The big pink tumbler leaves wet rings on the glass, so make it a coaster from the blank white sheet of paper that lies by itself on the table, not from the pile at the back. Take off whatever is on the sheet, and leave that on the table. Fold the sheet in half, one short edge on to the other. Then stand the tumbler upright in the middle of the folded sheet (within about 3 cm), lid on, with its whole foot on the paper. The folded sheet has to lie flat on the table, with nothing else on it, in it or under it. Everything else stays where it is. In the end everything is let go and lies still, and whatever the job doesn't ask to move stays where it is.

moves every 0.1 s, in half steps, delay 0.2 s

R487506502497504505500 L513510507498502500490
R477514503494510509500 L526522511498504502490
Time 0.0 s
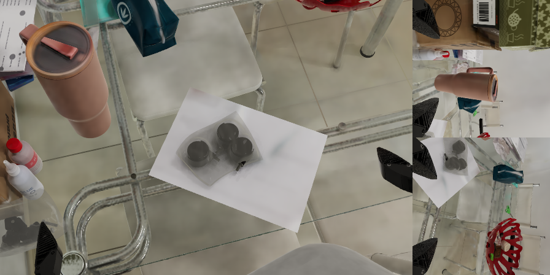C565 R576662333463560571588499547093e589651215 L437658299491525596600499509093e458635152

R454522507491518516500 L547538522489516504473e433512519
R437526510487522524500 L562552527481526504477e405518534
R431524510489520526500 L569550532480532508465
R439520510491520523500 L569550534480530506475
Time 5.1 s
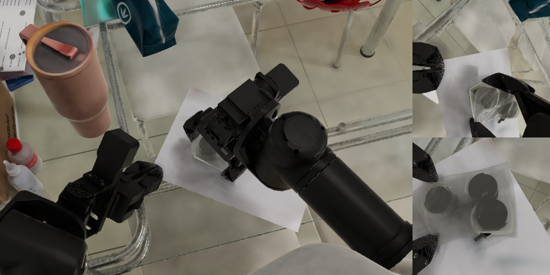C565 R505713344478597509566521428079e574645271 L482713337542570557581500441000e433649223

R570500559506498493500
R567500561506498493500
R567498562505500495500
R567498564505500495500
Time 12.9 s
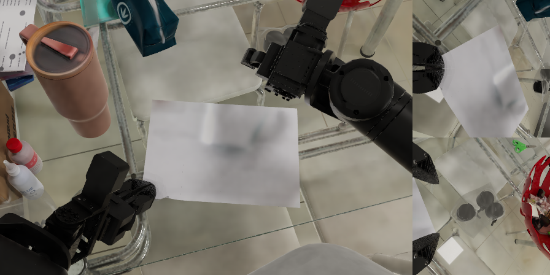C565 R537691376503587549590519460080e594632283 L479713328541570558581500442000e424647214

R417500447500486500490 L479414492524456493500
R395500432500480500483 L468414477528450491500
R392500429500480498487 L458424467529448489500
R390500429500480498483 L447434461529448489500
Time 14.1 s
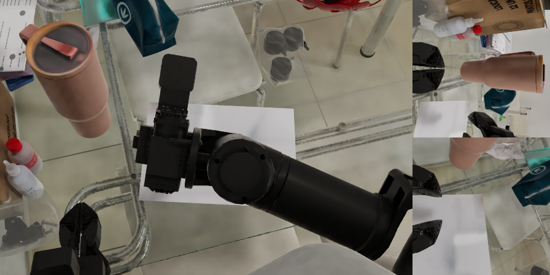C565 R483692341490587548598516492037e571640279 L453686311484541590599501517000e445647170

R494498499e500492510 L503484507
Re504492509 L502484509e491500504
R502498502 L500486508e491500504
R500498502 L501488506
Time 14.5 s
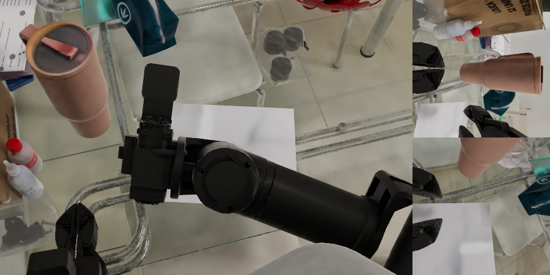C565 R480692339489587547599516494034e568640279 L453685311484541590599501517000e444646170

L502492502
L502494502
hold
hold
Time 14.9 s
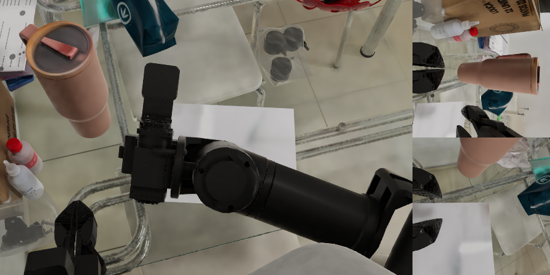C565 R480692339489587548599516494034e568640280 L453684312484540590599501517000e444646170

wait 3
R497512505501500496500
R492526511502500490500
R484552519504498480500
R476570528505496475500e427474518
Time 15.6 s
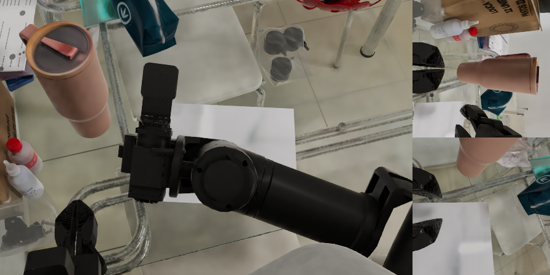C565 R480693340491587548599514494034e566639280 L453683312484539591599500517000e443646170

R483574531502498480500e434472515
R492568537502500488500
R500548529
R503530517
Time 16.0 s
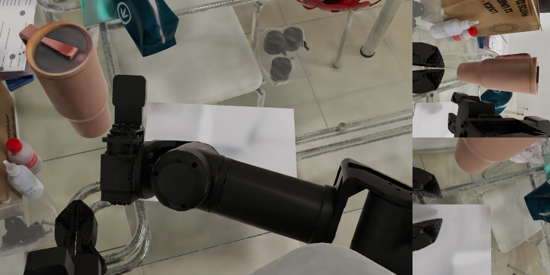C565 R475706345500587550600502496034e555635282 L453683312484539591599500517000e443646170

R498514510
R500510508
R499506504500500500467e502490513
R500502502500500500467e504488513
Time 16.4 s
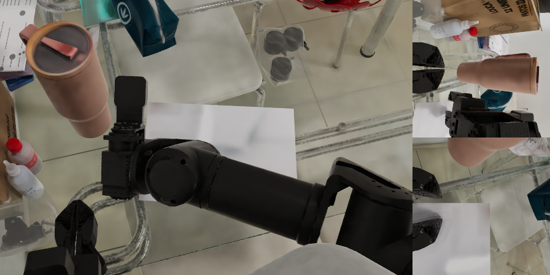C565 R476712349502587550600500495034e551634283 L453683312484539591599500517000e443646170

R502500500502498498476
R504504499500498498493
R500492498500500502493
R500480500499500504493
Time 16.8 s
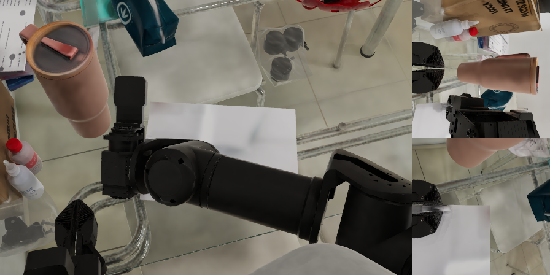C565 R475713349502587550600500496009e551633284 L453683312484539591599500517000e443646170

R504462499500500510493
R506448499501500515493
R504466499500500510493e538494514
R501490496e514492511
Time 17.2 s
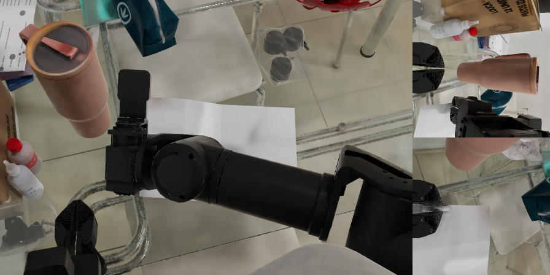C565 R476707349498586550600505496009e555633285 L453683312484539591599500517000e443646170

hold
hold
hold
hold
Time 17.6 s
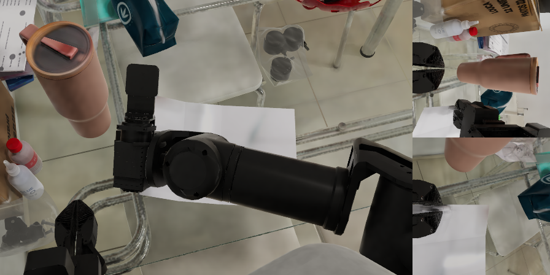C565 R477705349495586550600508496009e559632287 L453683312484539591599500517000e443646170

hold
R504482501501500504493
R510464500500500508493
R533432498500500518493
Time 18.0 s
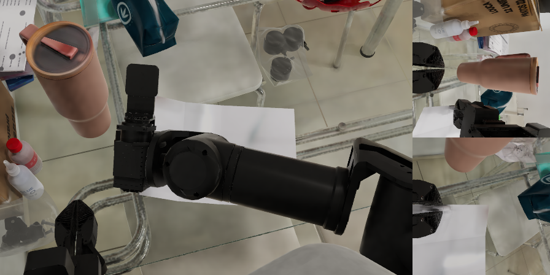C565 R476704349495586550600508496009e561632287 L453683312484539591599500517000e443646170

R554408497501500527493
R582406498502502531493
R597414495502500533493
R616442493502500533493
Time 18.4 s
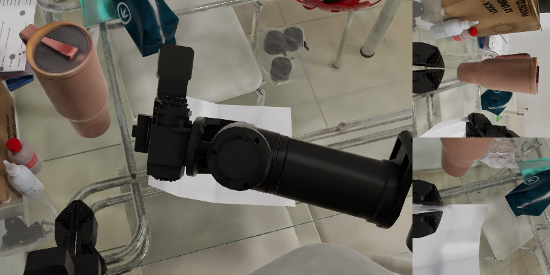C565 R484689349482584551597523496009e578631287 L453683312484539591599500517000e443646170

R624458492502502531493
R633490490500502529493
R633506490500500529493
R630534492499502526493e613442415
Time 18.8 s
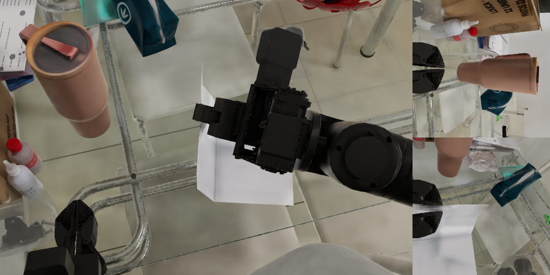C565 R506677348462577552589546497009e608626278 L453683312484539591599500517000e443646170

R620550492499502524493e584444425
R607574487497500524493
R604590490498502522493
R587606491498502522493
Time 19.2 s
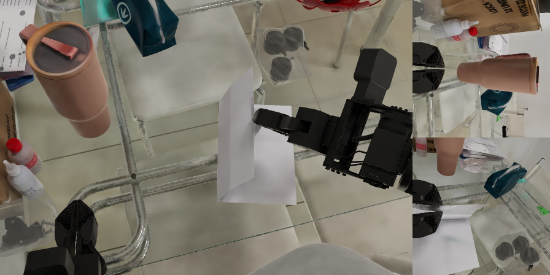C565 R528682347446566552577564499009e629615264 L453683312484539591599500517000e443646170

R575616491498502522493
R551598490496502518493
R530574492496502509493
R511536496499500504525
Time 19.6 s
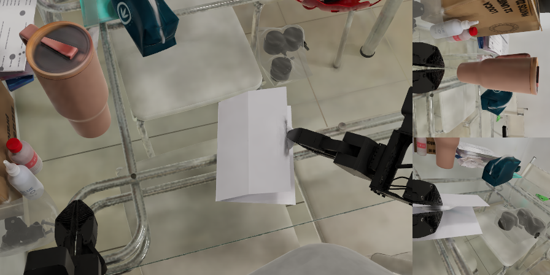C565 R543699347435555553564577499009e633614258 L453683312484539591599500517000e443646170

R505516497500500502525e494516491
R500504498500500500521e498510491
R500504498500500500509
R501504496
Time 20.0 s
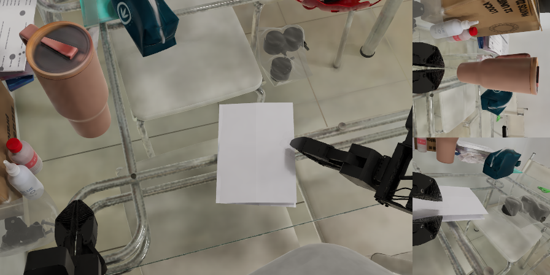C565 R546706347434553553561579498027e631619257 L453683312484539591599500517000e443646170

R500504498
R500504498
hold
hold
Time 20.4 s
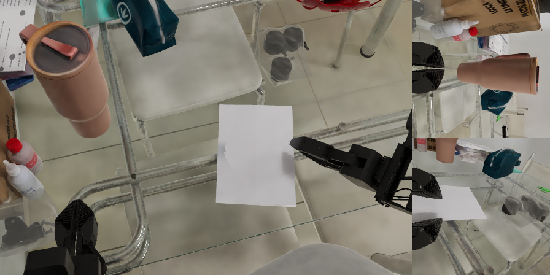C565 R546706347434553553561579498032e631619257 L453683312484539591599500517000e443647170

R517494497 L503506517
R535488497 L507512534502498500500
R573472504498502498500 L509524565504496501516
R596458509499502496500 L513532586504496499516
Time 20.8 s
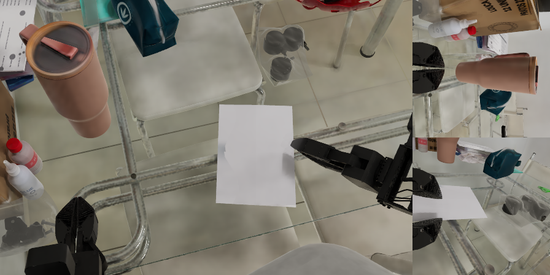C565 R548706346433553553561579498032e632617257 L453683314484539591598500517000e444648173

R605444523500502490500 L507534597502496500540e507532597
R598436528500500488500 L501534598502498500540e498524600
R591430533500500488500 L490534598504498501540
R593432535501502486500 L487538595504496501540
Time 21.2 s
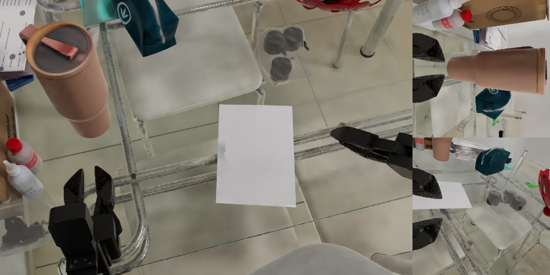C565 R566697348436556553564577497032e638603257 L454689330481537591598500520027e447654188

R570448526500502490500 L487534573502496500540
R549464520502500492500 L489526553500498500533e479498561
R523484509 L493516525500500500520e473496533
R509492506 L496506509499502504509
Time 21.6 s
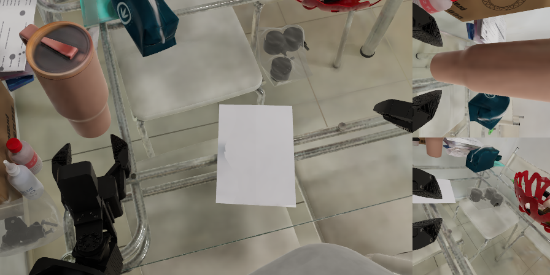C565 R581686354441561553570571496032e641589259 L452695347479534592597499523077e449656204

R501496504 L502506498
R499496504 L502504498
R499496504
R500496502
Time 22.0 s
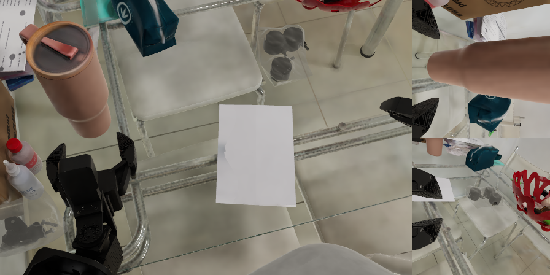C565 R583685354441561553571570497032e641587259 L451696349479534592597500522093e446655207

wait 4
L496506511
L493510525
L489516545
L484520558e489490565
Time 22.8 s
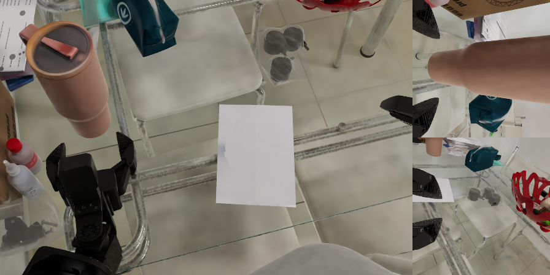C565 R583684354442561553571570497032e641587259 L451697350479535591598500522093e446655209

L483522564e487486575
L483522566
L487520556
L490518549
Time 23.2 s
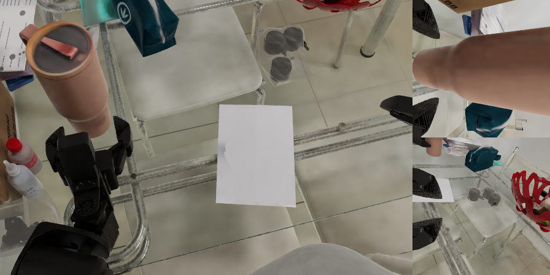C565 R583684355442561553571570497032e641587259 L448701361479534592597500522093e445654220

L493512533e493484545
L495508524e487486534
L498504512500500502460
L499504504500500500460
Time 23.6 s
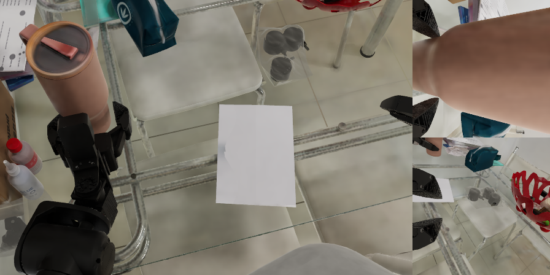C565 R583684355442561553571570497032e641587259 L447704370479534592597499522093e446651230

L500500502500500500460
L500498500500500500460e482494507
L500488500500500500460e475492503
L502482500502502502460
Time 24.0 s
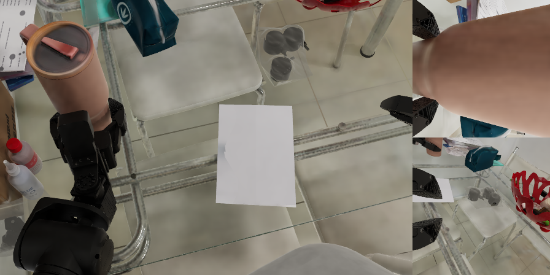C565 R583684355442561553571570497032e641587259 L446705371479535591597500523080e445650232

L502474502
L501466504
L501470506
L500478508
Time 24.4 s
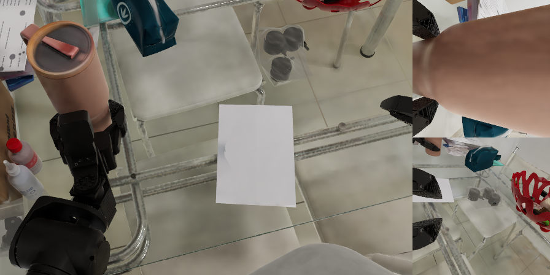C565 R583684355442561553571570497032e641587259 L446704370479536591598501522080e442649232

L499488506
L499488506
L499488506e491496504
L497488505e491496504
L499488506
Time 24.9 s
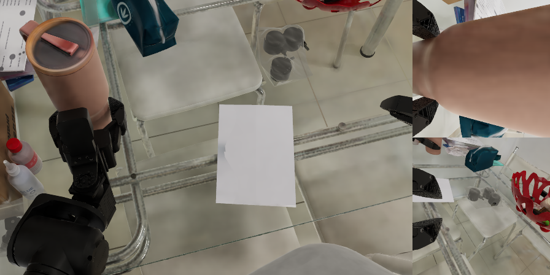C565 R583684355442561553571570497032e641587259 L446702370479535591598500522080e441649232

L499492504
L500494502
L502494502
L502496502
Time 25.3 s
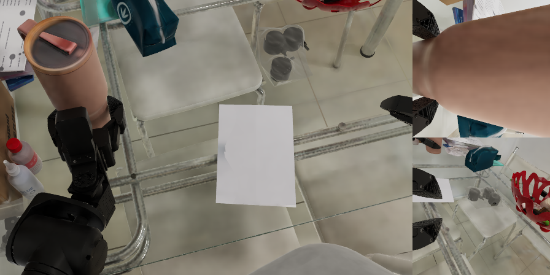C565 R583684355442561553571570497032e641587259 L446701370479535591597501522080e440649232

hold
hold
hold
hold
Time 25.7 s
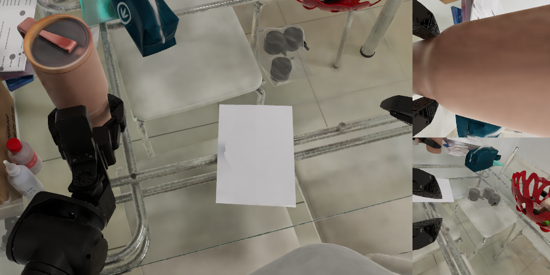C565 R583684355442561553571570497032e641587259 L446701371479534592598500522080e440649232

L509500498498502500490
L517500495498506500490
L538498491500514500490
L554500486500520500490
L578502479498526500490
L592500478498532500490
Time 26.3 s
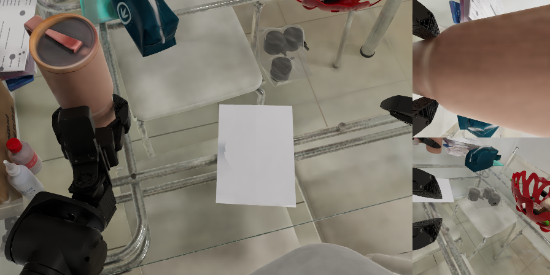C565 R583684355442561553571570497032e641587259 L451700370485534593599500516080e438649231

L601500475498536500490
L601502474498536502490
L599502473500534502490
L601500475500534500490
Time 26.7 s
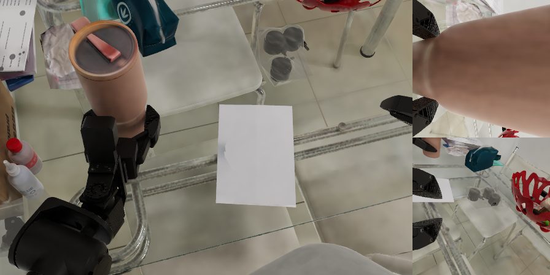C565 R583684355442561553571570497032e641587259 L469699366506535593600500494080e436649229

L600498477500536500490
L600498477500536500490
L600500477498536502490
L601502475498534502490
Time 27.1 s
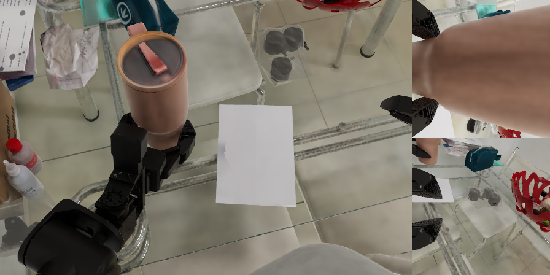C565 R583684355442561553571570497032e641587259 L489700361528536589595500469080e435648229

L600500477500534500490
L601502475498536500490
L598502477498536500490
L598500479500534500490
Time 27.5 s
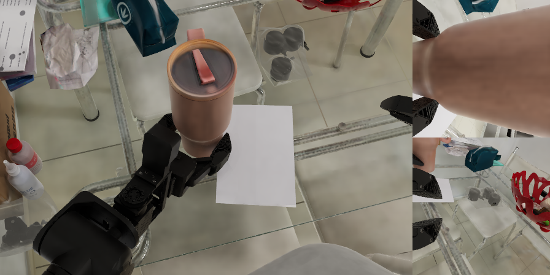C565 R583684355442561553571570497032e641587259 L509700356550537579585500447080e436647234

L589506481500522500490
L579510481498510500490
L556518487
L533528490
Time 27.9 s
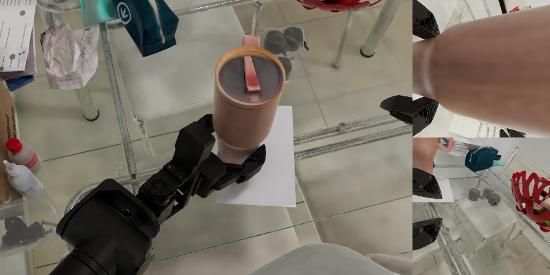C565 R583684355442561553571570497032e641587259 L527700352564537568573500431080e441646239

L511526494
L505520495
L505510497
L505512497e498494510
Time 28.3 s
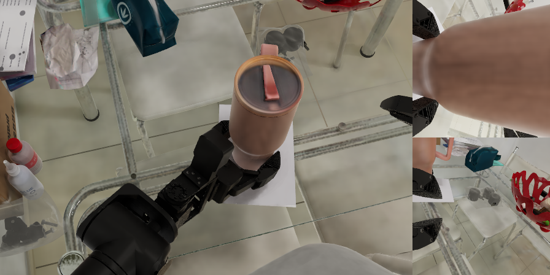C565 R583684355442561553571570497032e641587259 L532704351564537567572500431080e446646240

L505510497e496492511
L501510496
L499510494
L499508496
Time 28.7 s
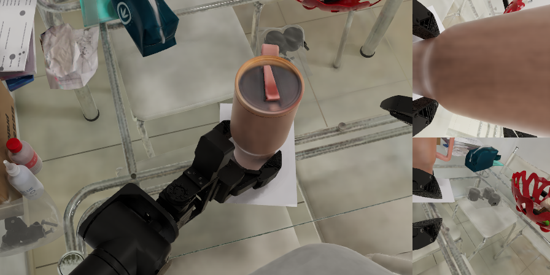C565 R583684355442561553571570497032e641587259 L533704351565536567572500431080e446646242

L499508496
L501508496
L501508496
L498506498
L500504498
L500504498
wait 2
L500502498500500500514
L500502498500500500513
L500502498500500500512
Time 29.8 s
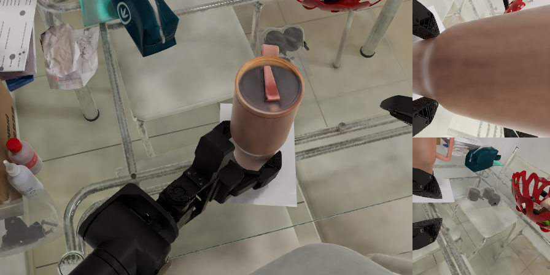C565 R583684355442561553571570497032e641587259 L533704351565536567572500431080e446646242

L498502500500500502507
hold
hold
hold
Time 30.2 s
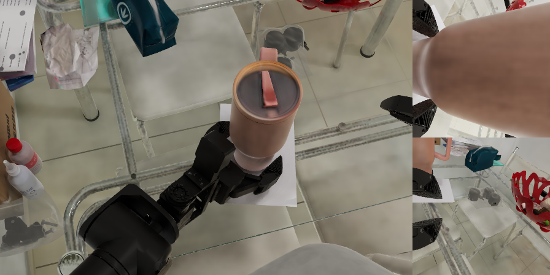C565 R583684355442561553571571497032e641587259 L533705350564537567572500431092e446646242

hold
L493494494
L484492487
L468482467
L455478452
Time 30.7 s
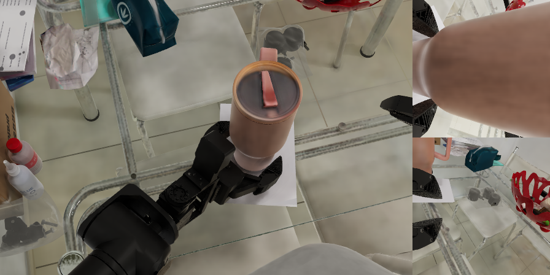C565 R583684355442561553571571497032e641587259 L532704350564537567572500431092e444646241

L446466444
L444460446
L443450450
L444446452
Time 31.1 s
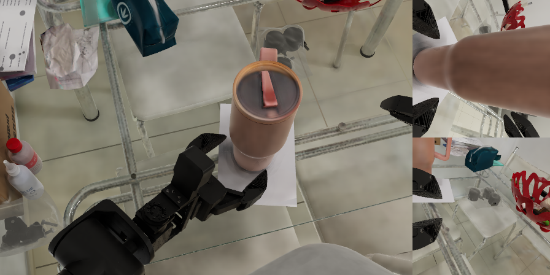C565 R583684355442561553571571497032e641587259 L524699340564537567572500431092e431645233

L449442457
L453444462
L465458472
L475472483
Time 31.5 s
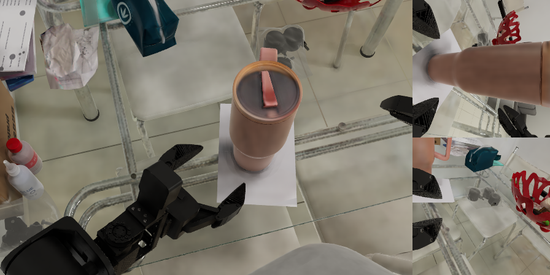C565 R583684355442561553571571497032e641587259 L513689331564537567572500431092e418641225

L489488492
L496496499
hold
hold
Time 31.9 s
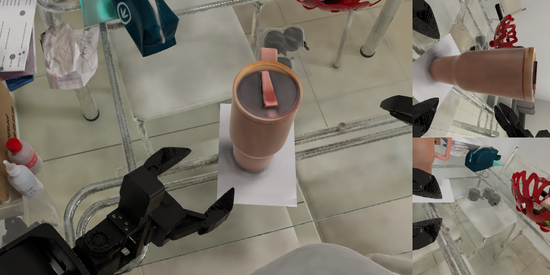C565 R583684355442561553571571497032e641587259 L509684328565537567572500431092e412638222

hold
hold
hold
hold
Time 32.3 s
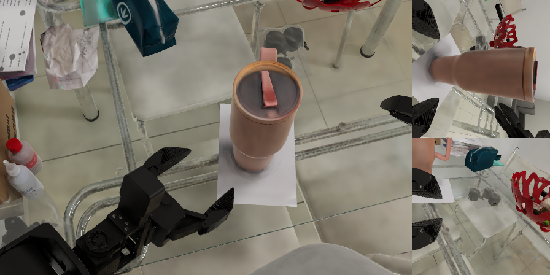C565 R583684355442561553571571497032e641587259 L509684328564537567572500431092e412638222

hold
hold
hold
hold
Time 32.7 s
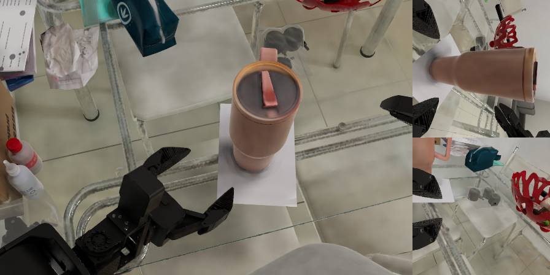C565 R583684355442561553571571497032e641587259 L509684328564537567572500431092e412638222

hold
hold
hold
hold
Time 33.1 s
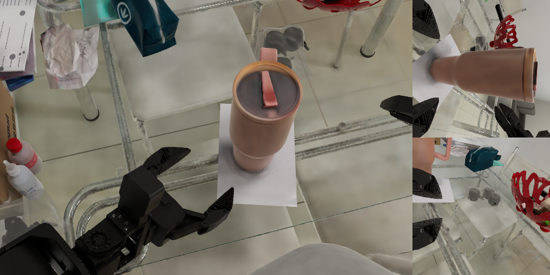C565 R583684355442561553571571497032e641587259 L509684328564537567572500431092e412638222

done
